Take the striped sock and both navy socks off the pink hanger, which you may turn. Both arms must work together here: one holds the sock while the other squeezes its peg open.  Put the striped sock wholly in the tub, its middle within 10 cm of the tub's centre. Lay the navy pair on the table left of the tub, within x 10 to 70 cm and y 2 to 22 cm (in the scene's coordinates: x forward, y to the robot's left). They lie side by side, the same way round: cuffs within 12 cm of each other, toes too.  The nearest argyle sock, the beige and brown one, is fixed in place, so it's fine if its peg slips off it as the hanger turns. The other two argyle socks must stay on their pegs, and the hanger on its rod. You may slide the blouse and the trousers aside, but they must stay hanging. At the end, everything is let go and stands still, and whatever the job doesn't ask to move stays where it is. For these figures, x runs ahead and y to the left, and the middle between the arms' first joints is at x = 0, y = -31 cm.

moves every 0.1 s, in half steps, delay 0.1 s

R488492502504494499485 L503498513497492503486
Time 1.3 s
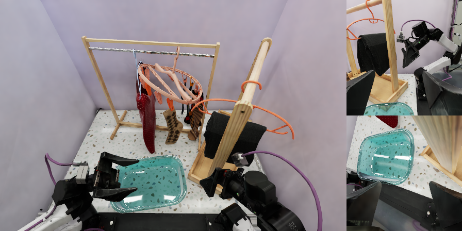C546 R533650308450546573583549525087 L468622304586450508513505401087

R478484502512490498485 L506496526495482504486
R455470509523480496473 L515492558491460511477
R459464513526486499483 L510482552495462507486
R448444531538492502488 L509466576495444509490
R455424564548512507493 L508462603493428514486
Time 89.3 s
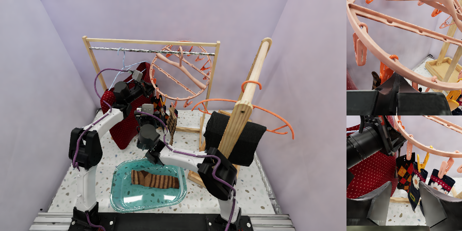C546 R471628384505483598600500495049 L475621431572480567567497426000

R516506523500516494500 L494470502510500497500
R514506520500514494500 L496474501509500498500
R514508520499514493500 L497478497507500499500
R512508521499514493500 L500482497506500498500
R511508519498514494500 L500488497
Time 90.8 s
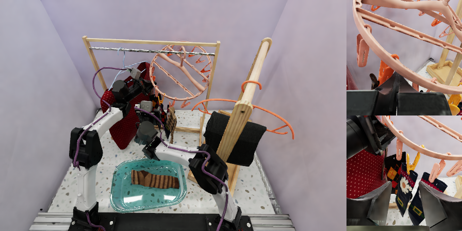C546 R473629390516482597598496483049 L474617431571475566567499426000

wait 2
R502500506
R506500513501500504500
R514500532503500510500
R521500550506500516500
R523502562507500520500
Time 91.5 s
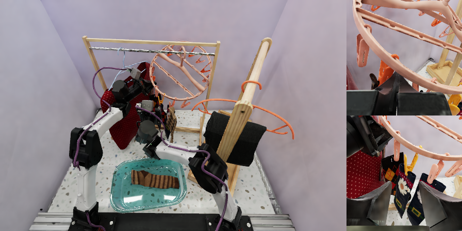C546 R476629394520482596598498479049 L474617431571475566567499426000

R521502566508496522500
R510500562507492518500
R503498557504490515500
R496496551502488509500
R492496546501488504500
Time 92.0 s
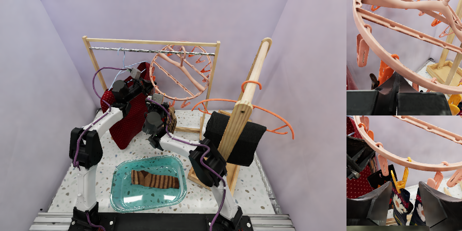C546 R483628405526481595596510476049 L474617431571475566567499426000

R488500536500488500500
R488504529499490498500
R487506519499490498493
R486506512499490498493
R485504507499492498491
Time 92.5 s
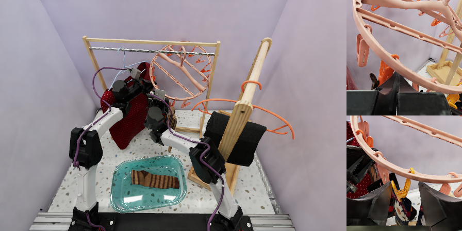C546 R483628410524480595597511477045 L474617431571475566567499426000

R487504506499494498500
R487504506497494500500 L499500498
R488504505497494500500 L498498494
R488504502 L494494490
R487504500 L492490484
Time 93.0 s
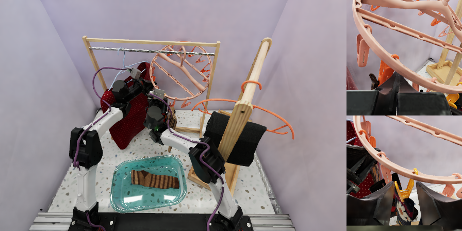C546 R483628410524480595597511478039 L474617431571475566567499426000

R482500494 L488488476
R480496488500496500500 L486484470
R480490485 L483480464
R475490479500500500500 L479472463
R472488476 L475472461
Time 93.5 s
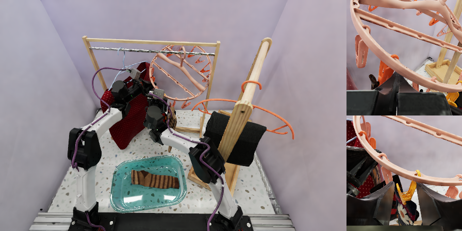C546 R482627410523481595597511478039 L473617429572476565567498426000

R473488473 L472474458
R475490474499502498500 L466486447
R479492475 L461498438
R483494480 L454512429503500500514
R485494482 L448520429503498500507
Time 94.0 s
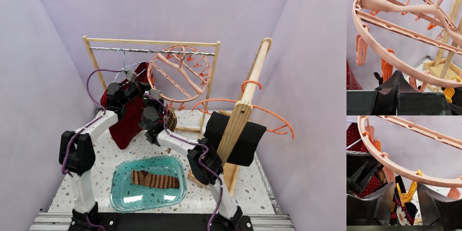C546 R478625407524481595597511477039 L470617423572477566567498426000

R488496486 L443526425499498498512
R491498489 L441532424496496498500
R489498491 L448530429495496497506
R489498491 L450534427495494497512
R491498492 L452540428493494495511
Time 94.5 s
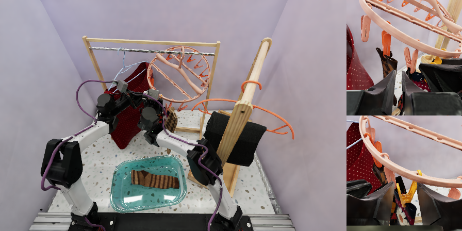C546 R478625406525481595597511477039 L460623410570478568569495428014

R492500494 L450550425488492495508
R495500497 L458538444491494495500
L472540442492492494513
L486546436492492491513
L492566426487490490510
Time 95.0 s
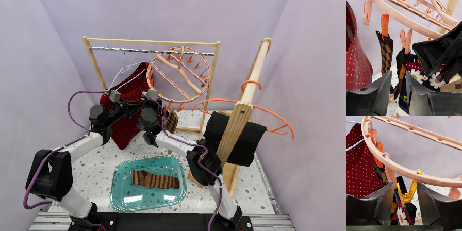C546 R477624405525481595597511477039 L454629399567479571571490430031

L502562428488488489508
L508546438493488488507
L510538447495490488505
L505536459495488488500
L500532466495488491500
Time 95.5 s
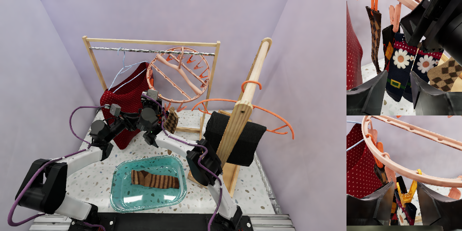C546 R477624405525481595597511477039 L456639387564480574572482433043

L498526473496490493500
L497522474498492494500
L495520475496492495500
L496524477496492495500
L498524476495494497500
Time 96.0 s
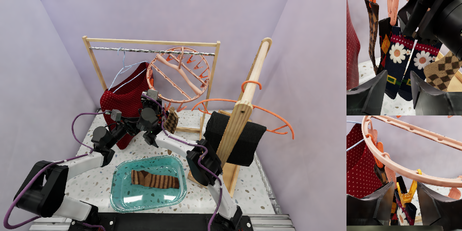C546 R477624405525481595597511477039 L457642384561479577574479436043

L498526476495494497500
L498526478495494497500
L495522481496494498500
L494518487
L493516488
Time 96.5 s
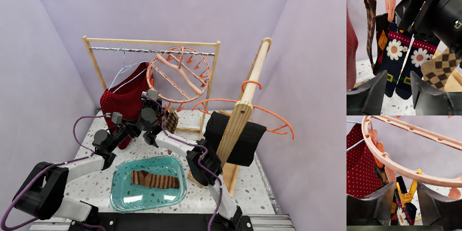C546 R477624405525481595597511477039 L458643382560479577574477437043

L493516488
L493518488
L494516490
L498510494
L499504498
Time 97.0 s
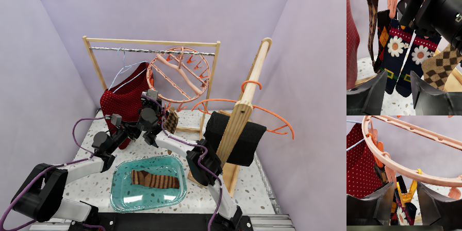C546 R476624405525481595597511477039 L457645380558480579575476438043

hold
hold
hold
L511504507500496497510
L519508513500492494510
L541516531501484489515
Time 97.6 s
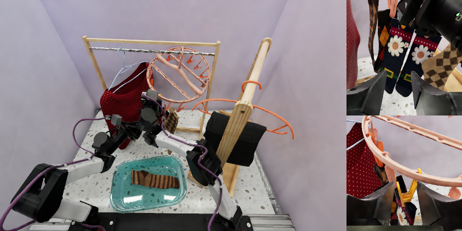C546 R476624405524481595597510477039 L458645380557479579575476439049

L555530547499476483509
L545532551497474484506
L540510563505472481500
L531478571512470477500
L521464563516474479500
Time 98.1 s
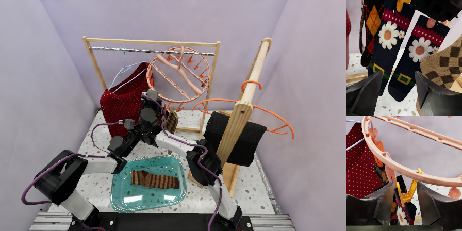C546 R476624405524481595597510477039 L468654384549479585579470447060

L517472561513482484500
L514476554511490488500
L510474552511492491500
L514482548509496492500
L512490542506498495500
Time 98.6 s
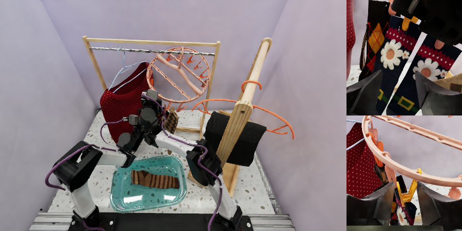C546 R476624405524481595597510477039 L472650393539470587581467452060

L512490542506500495500
L511492538505500496500
L507494533
L504492533506500498500
L504492533
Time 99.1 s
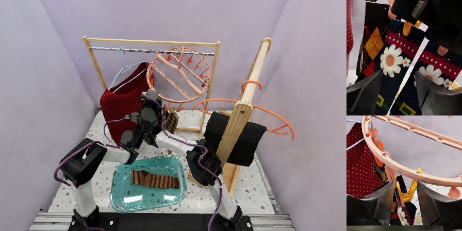C546 R476624405524481595597510477039 L474649397538467586581467452060

L501494533
L502498527502500499460
L502500524502500499460
L504500523502500499460
L505502525500500500477
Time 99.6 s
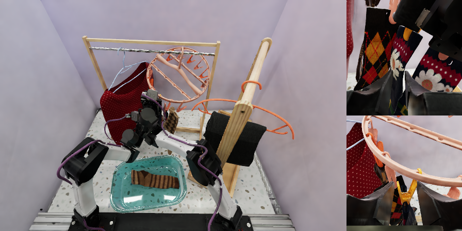C546 R476624405524481595597510477039 L474648399537466586581467452020

L503502526500500500482
L504500523501502502494
L507498520
L507498518
L507498518
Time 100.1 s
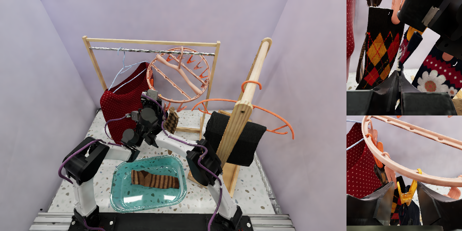C546 R477624405525481595597510477039 L474649400536466587581466453004

L507498518
L506500516
L506502508
L504504502
L504504499
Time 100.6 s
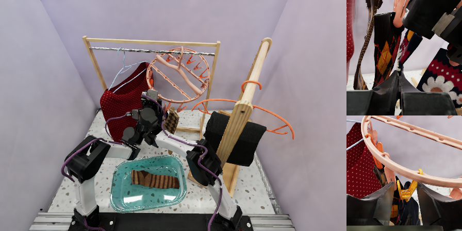C546 R477624405525481595597510477039 L474648403537465586581467452004

L504504499
L504504499
L504504499
L504504499
L504504499
L504504499
L503504497
L503504497
R500500500500500500491 L502504499
R501500502500500500491
R503502503500500500485
